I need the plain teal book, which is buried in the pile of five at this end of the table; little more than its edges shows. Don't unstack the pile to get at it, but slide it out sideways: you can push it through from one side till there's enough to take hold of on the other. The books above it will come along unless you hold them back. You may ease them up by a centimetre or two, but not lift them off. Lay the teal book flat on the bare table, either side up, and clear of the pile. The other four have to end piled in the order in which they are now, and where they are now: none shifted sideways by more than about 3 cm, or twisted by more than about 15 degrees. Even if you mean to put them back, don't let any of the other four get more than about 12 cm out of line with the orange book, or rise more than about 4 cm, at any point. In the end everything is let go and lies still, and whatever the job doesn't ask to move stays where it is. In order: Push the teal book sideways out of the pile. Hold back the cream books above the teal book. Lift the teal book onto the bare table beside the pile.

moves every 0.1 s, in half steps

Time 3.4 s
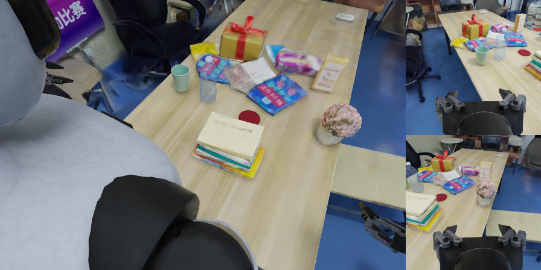C553 R596614291514558580599496485090e519587172 L395617401564559550563498422090e332583275

L506500499499502498500e498498504
L524502498496506493500e491492517
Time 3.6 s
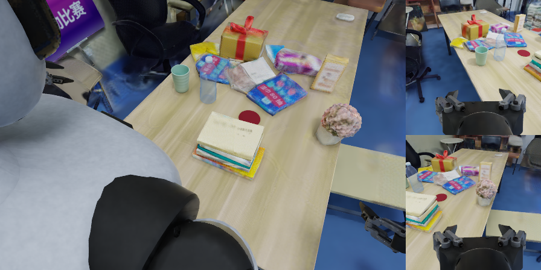C553 R596614291514558580599496485090e519587172 L397616401565558549562497422090e332582276

L552504493490514487500e483484538
L575506489485522483500e476474558
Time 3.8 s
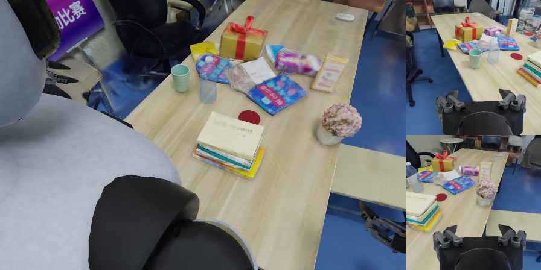C553 R596614291514558580599496485090e519587172 L403616400571556543557491418090e330580280

L594508482480526477500e473468576
L604510476473528474500e473462592
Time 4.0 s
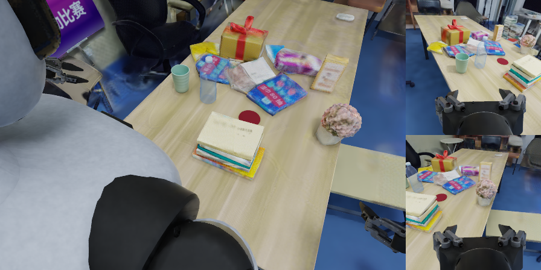C553 R596614291514558580599496485090e519587172 L413616398579552532547480414090e328577288

L614510469467532471500e476458609
L618508464461532469500e483456626
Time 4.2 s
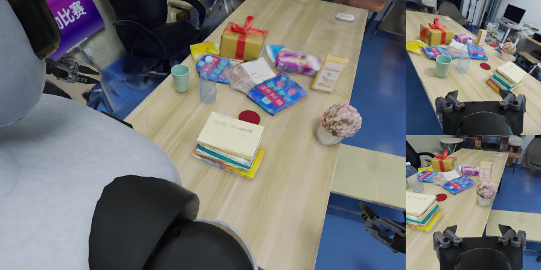C553 R596614291514558580599496485090e519587172 L426616395588545516534464413090e325573299

L617512462457530470500e493458636
L614514461452526470500e506460642
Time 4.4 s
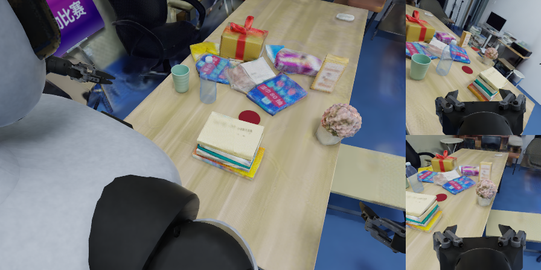C553 R596614291514558580599496485090e519587172 L438616391594535500520448417090e325569313

L609518464447524473500e520464650
L604526467445520477500e537470655
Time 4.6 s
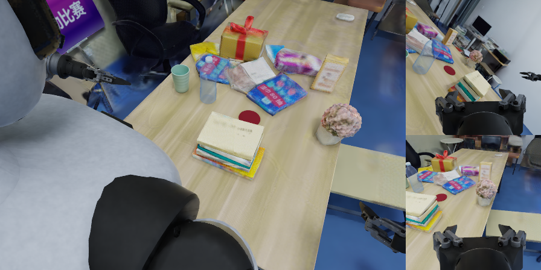C553 R596614291514558580599496485090e519587172 L450616388596524487507432427090e328565329

L600536477444514479500e552478653
L595548480444510484500e568488648
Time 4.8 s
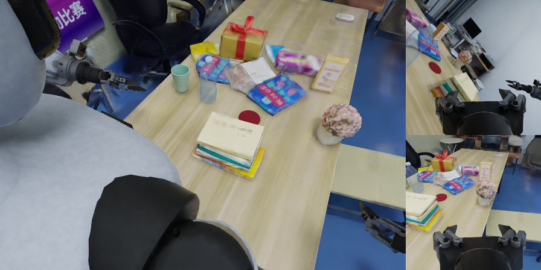C553 R596614291514558580599496485090e519587172 L460619385597512479498418442090e333564344

L589562485447506492500e581496638
L586572489450502497500e592506629
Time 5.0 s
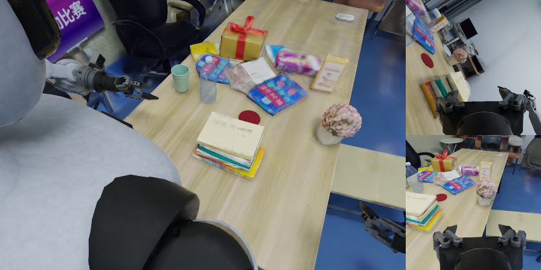C553 R596614291514558580599496485090e519587172 L470624384597505476494409459090e342563358

L580580490456500500500e598510617
L576586491460498503500e603520602
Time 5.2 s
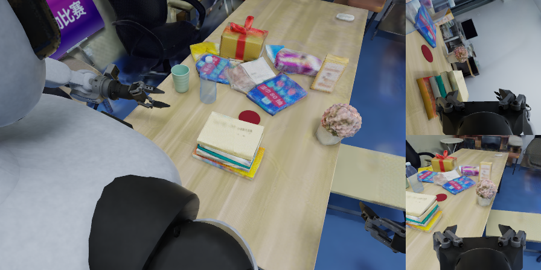C553 R596614291514558580599496485090e519587172 L479631384597500477494404473090e352565369

L566594487465498507500e603526586
L559592486471498510500e600526572
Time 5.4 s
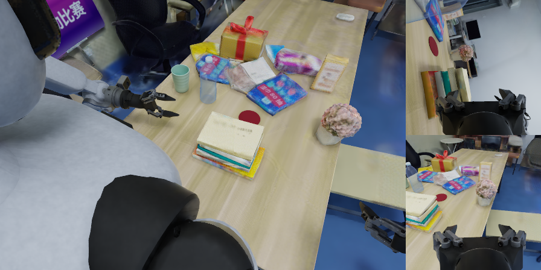C553 R596614291514558580599496485090e519587172 L486639383598499478496401485090e362567377

L552586486476496510500e591526556
L543576487480496509500e581526543
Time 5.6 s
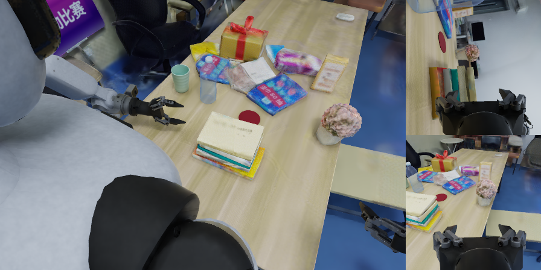C553 R596614291514558580599496485090e519587172 L491647382598500480499400493090e371569383

L532566484486498508500e566524531
L522548490492500507500e549518520
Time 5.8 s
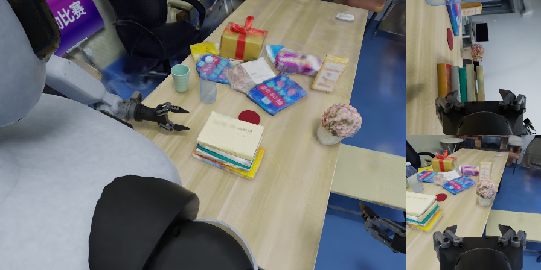C553 R596614291514558580599496485090e519587172 L494653381598502480501400498090e377571386

L512530493496500505500e528512512
L504514500e512506505
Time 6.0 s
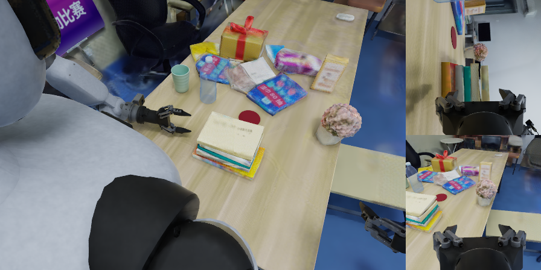C553 R596614291514558580599496485090e519587172 L495655380598503480503400499090e379572386

L499506498
hold
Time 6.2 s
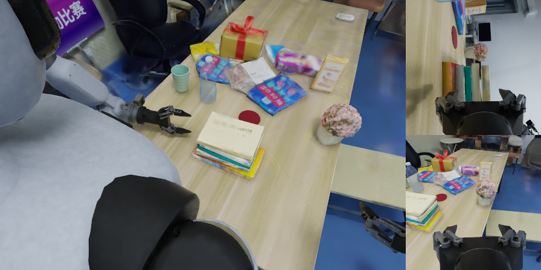C553 R596614291514558580599496485090e519587172 L495655380598503480503400499090e379572387

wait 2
R496502505501498502500e504496500
R484506516502492511500e522488501
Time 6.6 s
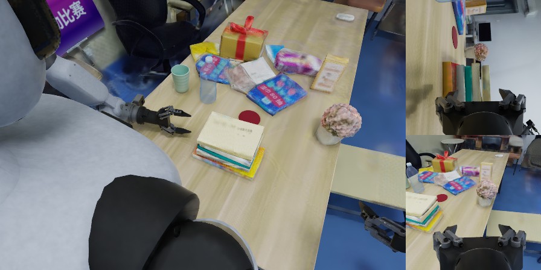C553 R595614292512558581599498486090e521586172 L495655380598503480503400499090e379572387

R468514533503486521500e544474504
R455522547503480533500e566462510
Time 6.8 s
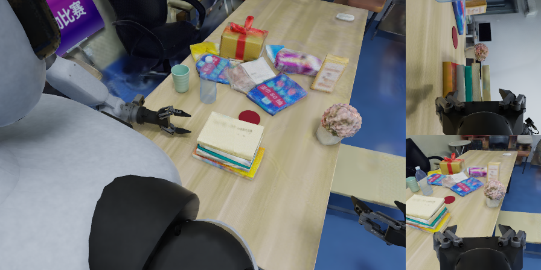C553 R591615296502557582599507492090e526584173 L495655380598503480503400499090e379572387

R442526555504474542500e586452517
R433528560503472549500e600446529
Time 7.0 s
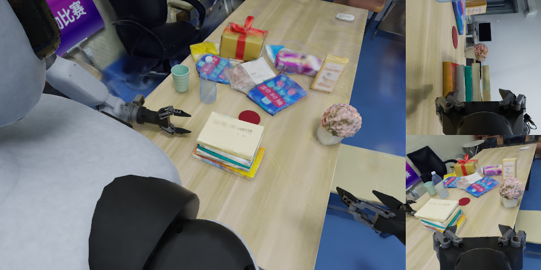C553 R584617302485554583597523503090e535579175 L495655380598503480503400499090e379572387

R430530559500472556500e610442542
R430530562497474562500e620442560
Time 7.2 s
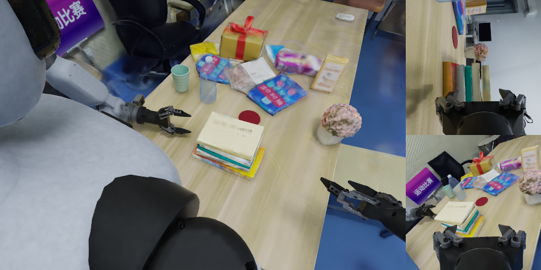C553 R576619309466548581590543513090e546573180 L495655380598503480503400499090e379572387

R436532561495478568500e624446578
R443536561494480569500e623454595
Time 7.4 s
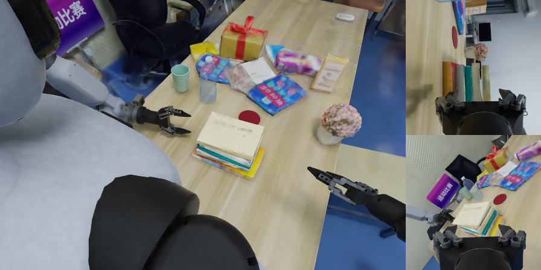C553 R569621316448538577575563519090e559568189 L495655380598503480503400499090e379572387

R457544562490486566500e617464613
R467548566486492564500e607476625
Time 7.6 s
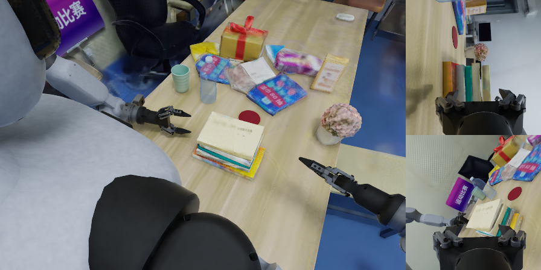C553 R565623323437526573557580521090e571564200 L495655380598503480503400499090e379572387

R476560567483496558500e595490635
R482570568483498554500e581506643
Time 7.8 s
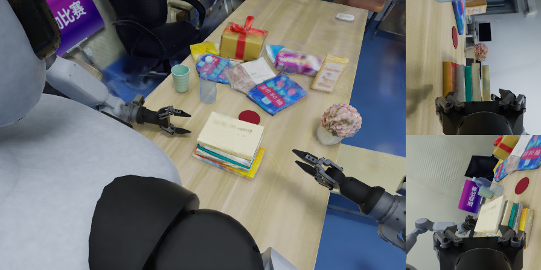C553 R562628331432515571538591517090e580564214 L495655380598503480503400499090e379572387

R487578570482502548500e566516645
R492584565481504539500e548522639
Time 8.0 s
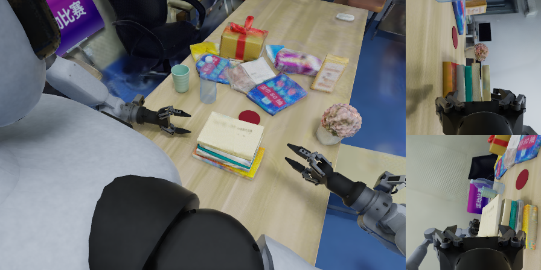C553 R560635339430508571522597512090e586566229 L495655380598503480503400499090e379572387

R491584561483506531500e532532627
R489582553485506525500e518536614
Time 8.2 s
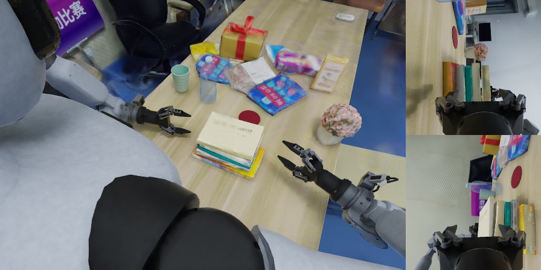C553 R559642345432504573512599506090e589569241 L495655380598503480503400499090e379572387

R487574545488504519500e510536601
R489562537492504514500e503534581
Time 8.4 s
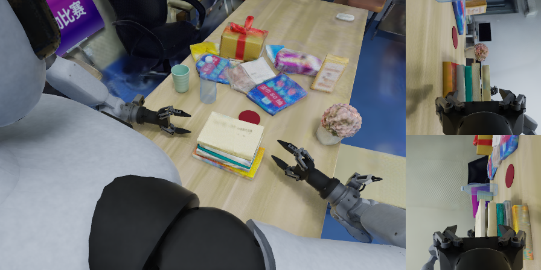C553 R558648350433501574505600503090e590572251 L495655380598503480503400499090e379572387

R490548527493504508500e499526558
R494532513494502506500e499516533
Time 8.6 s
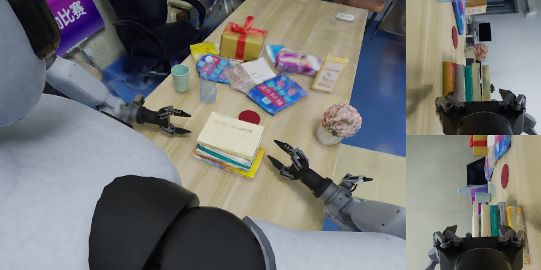C553 R557652353433501575502600501090e590574256 L495655380598503480503400499090e379572387

R498514504e498506513
R502506499
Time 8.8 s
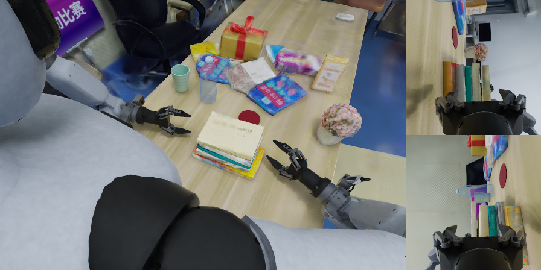C553 R557653353434501575502600500090e590575257 L495655380598503480503400499090e379572387

hold
hold
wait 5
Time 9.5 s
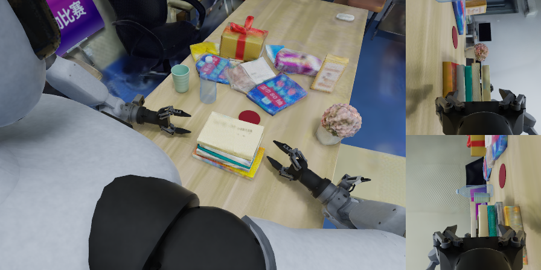C553 R557654353434501575502600500090e590575257 L495655380598503480503400499090e379572387

R493500504500500500481 L509508495500500500460
R487500505500500500481 L516518491500500500460
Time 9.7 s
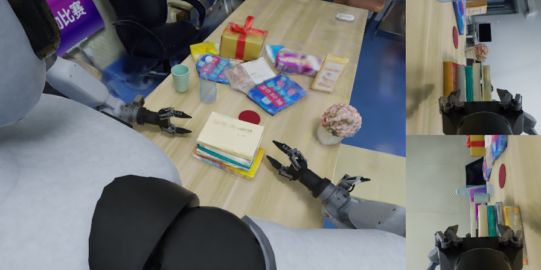C553 R557654353434501575501600500080e590575257 L496657380598503481503400499071e380573387

R484500505502498499486 L517516490500500500460
R485500506e501492522 L518516494500500500477e538506513
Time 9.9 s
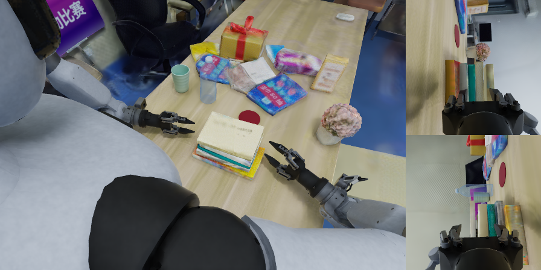C553 R555654353433501575502600500071e590575258 L497658379598503481503400499046e382574387

R484500509e501490525 L519518493500500500488e545506513
R485500506 L515516489
